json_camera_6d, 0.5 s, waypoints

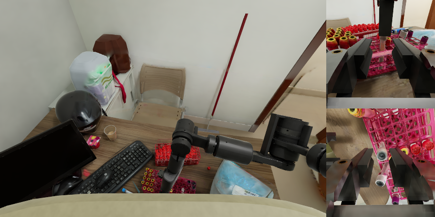R 18 358 680, -10 73 68, 55 -53 65, 22. L -34 413 642, 56 -51 65, 82 42 -38, 27. Base. Camera 860, 1 -68 -73
{"right": {"position": [0.018, 0.358, 0.680], "rotation": [-0.831, -0.436, 0.347, 0.548, -0.528, 0.649], "gripper": 0.022}, "left": {"position": [-0.034, 0.413, 0.642], "rotation": [0.077, -0.752, -0.654, 0.825, 0.417, -0.382], "gripper": 0.027}, "base": [0.000, 0.000, 0.000]}

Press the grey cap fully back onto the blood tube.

{"right": {"position": [0.018, 0.319, 0.638], "rotation": [-0.830, -0.438, 0.345, 0.549, -0.531, 0.646], "gripper": 0.047}, "left": {"position": [-0.034, 0.412, 0.642], "rotation": [0.077, -0.751, -0.656, 0.824, 0.418, -0.382], "gripper": 0.029}, "base": [0.000, 0.000, 0.000]}
